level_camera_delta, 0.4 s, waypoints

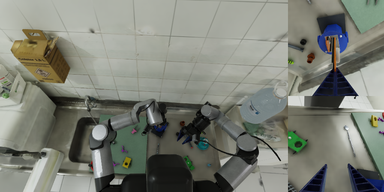R 229 1062 235, -56 65 -52, -83 -42 37, 42. L 84 967 360, 15 97 18, -77 0 64, 3. Camera 1170, -1 88 48, 100 1 0

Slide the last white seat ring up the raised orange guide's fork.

R501500501501501500499 L505502503502494500497
